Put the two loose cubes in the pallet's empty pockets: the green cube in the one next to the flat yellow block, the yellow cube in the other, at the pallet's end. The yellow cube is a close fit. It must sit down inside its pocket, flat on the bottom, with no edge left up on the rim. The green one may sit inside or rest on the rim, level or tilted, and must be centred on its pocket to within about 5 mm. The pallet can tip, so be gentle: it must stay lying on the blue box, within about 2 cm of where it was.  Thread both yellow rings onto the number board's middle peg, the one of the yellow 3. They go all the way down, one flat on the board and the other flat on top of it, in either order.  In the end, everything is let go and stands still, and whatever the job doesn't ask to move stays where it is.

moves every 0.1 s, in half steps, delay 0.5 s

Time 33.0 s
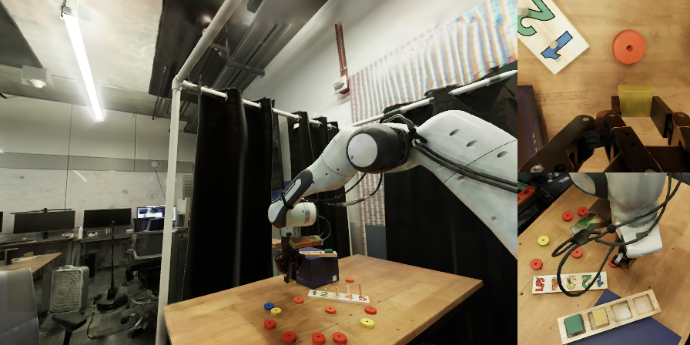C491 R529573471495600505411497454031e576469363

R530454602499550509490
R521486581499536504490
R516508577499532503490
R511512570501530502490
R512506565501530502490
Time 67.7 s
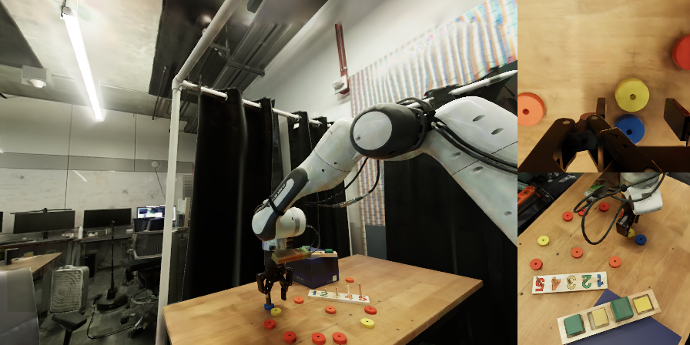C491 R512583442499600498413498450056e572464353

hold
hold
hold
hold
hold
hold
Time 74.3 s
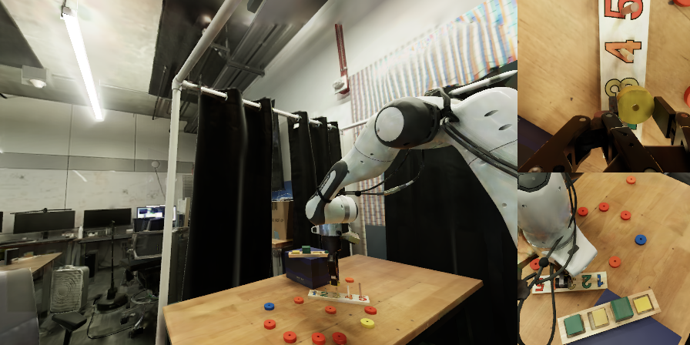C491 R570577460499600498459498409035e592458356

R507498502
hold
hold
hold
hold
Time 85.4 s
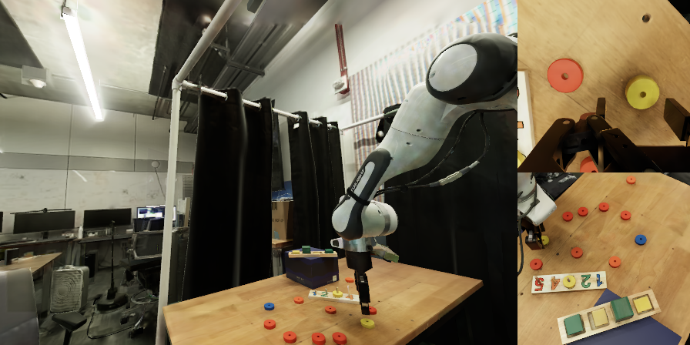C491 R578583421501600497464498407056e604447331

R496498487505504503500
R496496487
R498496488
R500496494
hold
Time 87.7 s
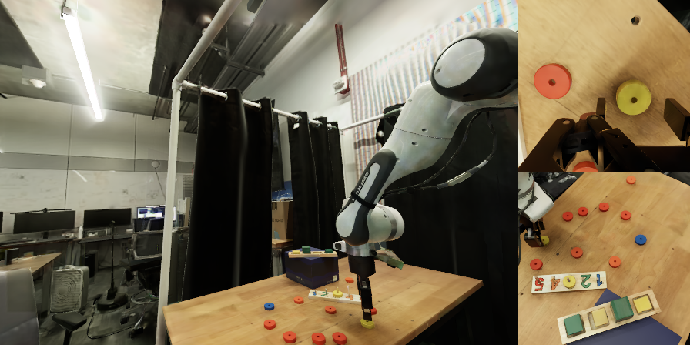C491 R578585418500600500463500407056e604446330

R495512497
R495508497
R494506495
R494504495
R494504495
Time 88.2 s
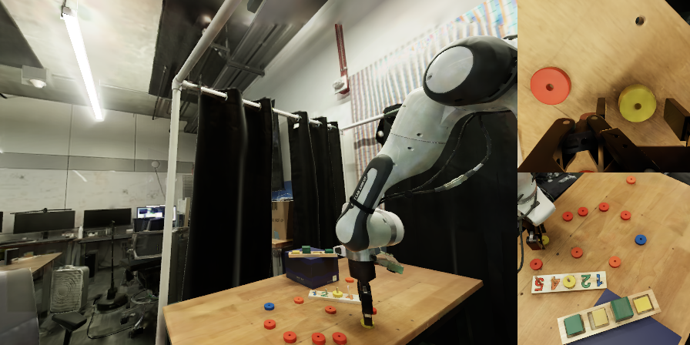C491 R578589418501600500463500407056e603447332

R496504495
R497504497
R496502495
R497502497
hold
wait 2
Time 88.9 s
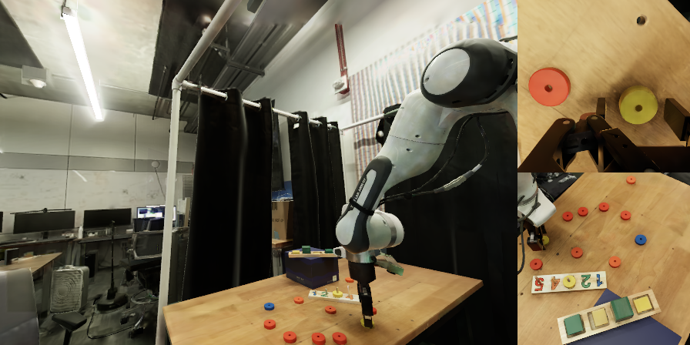C491 R578590418501600500463500407056e602447333

hold
R500500500500498500460
R500500500500498500460
R500502500500498500460
R500502500500500500460
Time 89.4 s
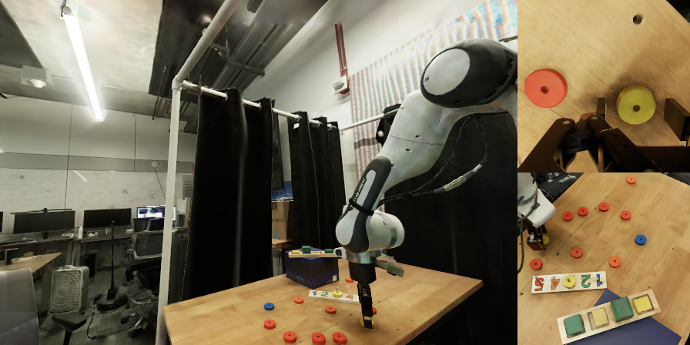C491 R577590417500600500462500408056e602447333

R500502500500500500465
R500502500499500498466
R500502500499500498466
hold
R500480506
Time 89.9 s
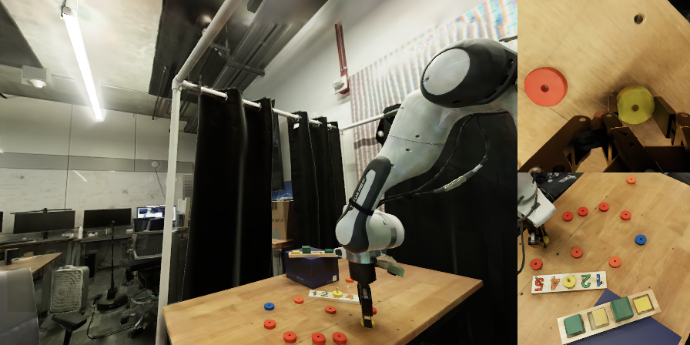C491 R577590418500600500463500407035e602447333

R499458511
R495432545
R492408576
R491398605
R494400621
R498422620
R500448615
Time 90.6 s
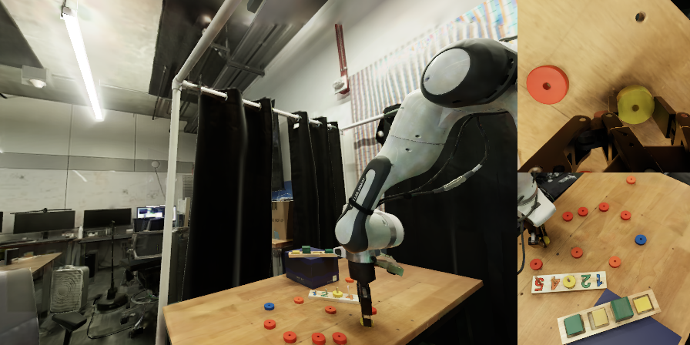C491 R577589419500600500463500407035e602447333

R500466609495502497490
R500492601495502497490
R499506592495500497490
R502516579493500498490
R502516566493500498490
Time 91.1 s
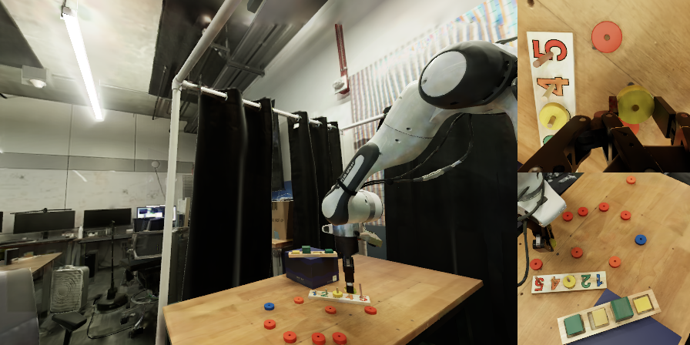C491 R573572436499600502463502407035e602448335

R503510556
R503508543
R506506532
R506506525
R507506521
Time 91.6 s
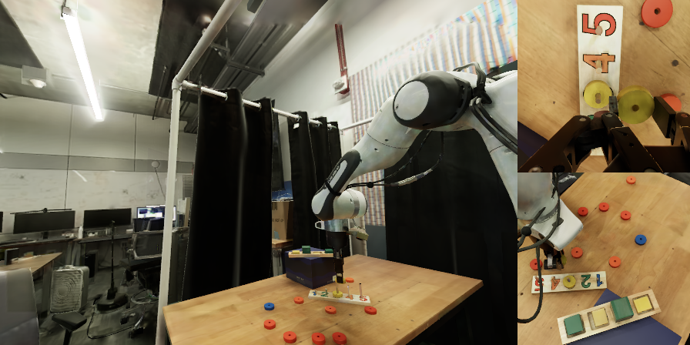C491 R572572451500600502463502407035e596452346

R506504519
R506504519
R506502519
R507498517
R507494515
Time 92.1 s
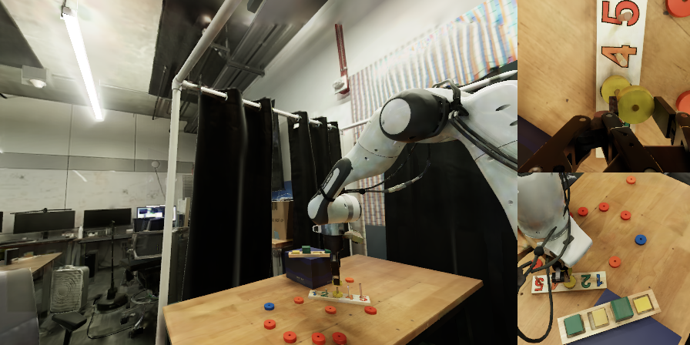C491 R571576457500600501463501407035e593456352

R505492511
R507490510
R507490508
R507490508
R506490506
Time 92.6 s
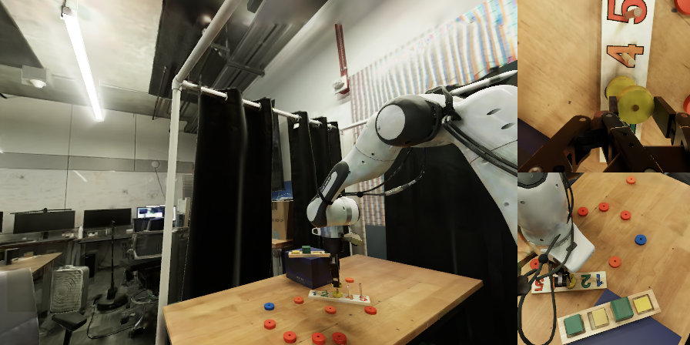C491 R571578459501600500463500407035e592458355

R503494503
hold
hold
hold
hold
hold
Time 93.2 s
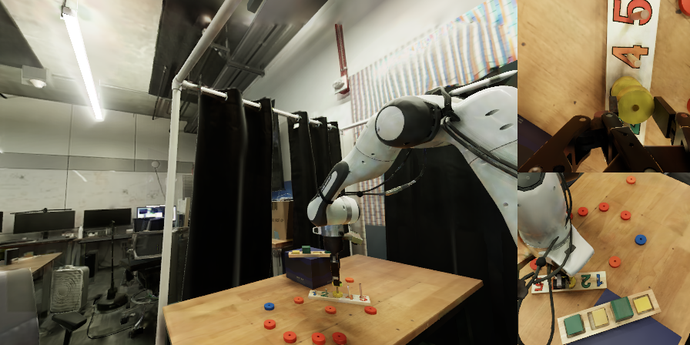C491 R572577460500600500462500407035e592458355

hold
hold
R500500500
R500502500
R500504500
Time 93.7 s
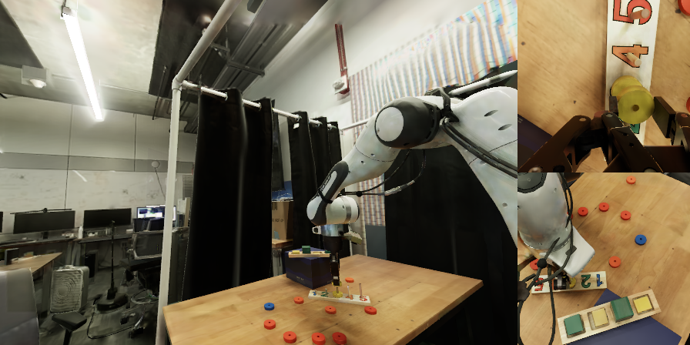C491 R572577460500600499463499407035e592458356

R500504500
R500504500
R501504502
R501504502
R501504502
R501504502
R501504502
R499504503
R499504503
R499504503
R499502503
R499502503
R499502504
R499504503
R500504500
R500504500
hold
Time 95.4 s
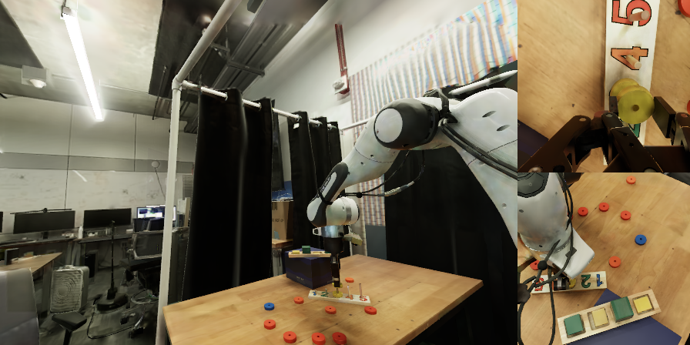C491 R572578460500600499462499407035e592459356

R500502500
R499502498
R501504497
R501504497
R501506497
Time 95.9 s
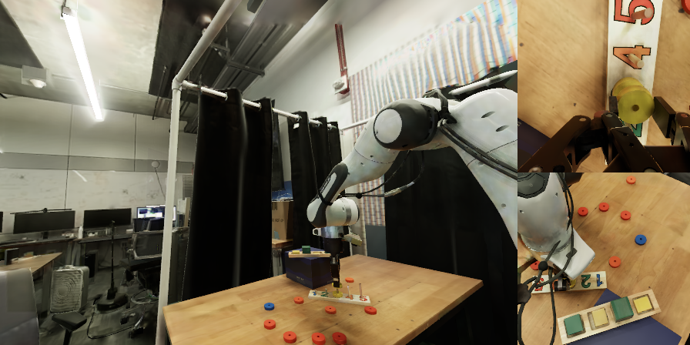C491 R572579460500600499462499407035e592459356

R501506497
R501508497
R501510497
R501508497
R501506497
R501502497
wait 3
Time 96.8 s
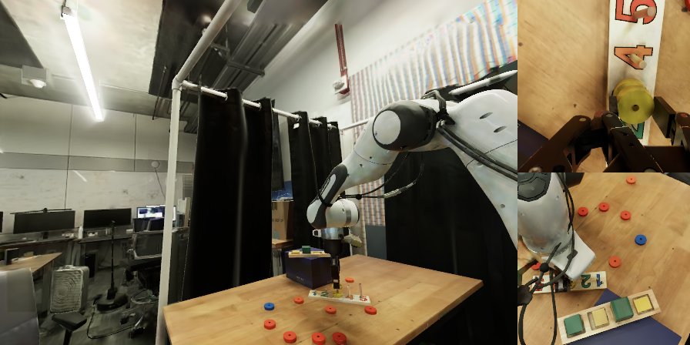C491 R572580461500600499462499407035e592459357

hold
hold
R501500496
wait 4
R499496498
R499502498
R499506498
R499512498
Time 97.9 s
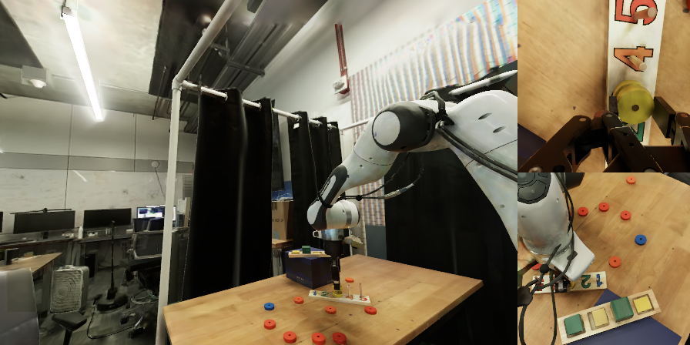C491 R572581460500600499462499407035e592459357

R500516500
R500516500
R501516502
R501514504
R499512504
R499510504
R499508504
R500508506
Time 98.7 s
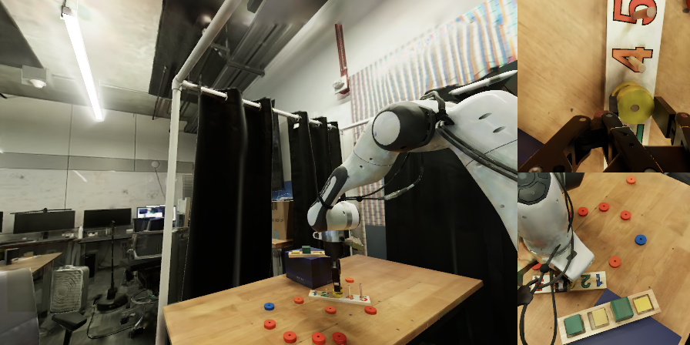C491 R572582460500600500463500407035e592459357

R500508506
R500508506
R500506506
R500504506
R500500506
R500498506
R499498504
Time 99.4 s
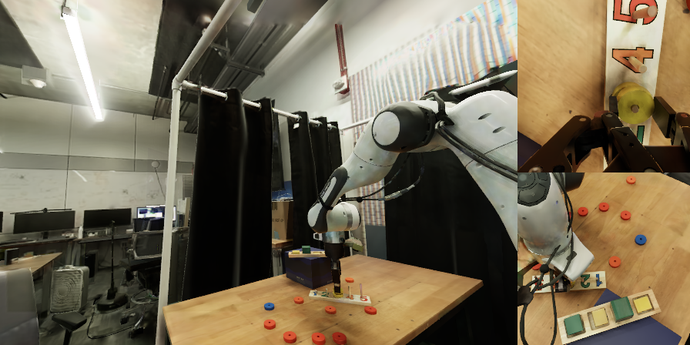C491 R572583459500600499462499407035e592460357

hold
hold
hold
hold
hold
